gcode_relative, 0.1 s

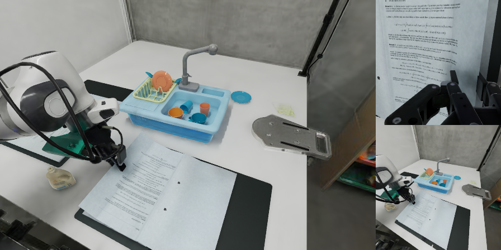R 460 -38 62, -1 -28 -96, 0 96 -28, 28. Camera 223 -369 559, 67 29 -69, 39 -92 0

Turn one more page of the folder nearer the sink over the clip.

G91 G1 X-1.5 Y6.7 Z0.0 A0.0 B0.0 C0.0 S28.3
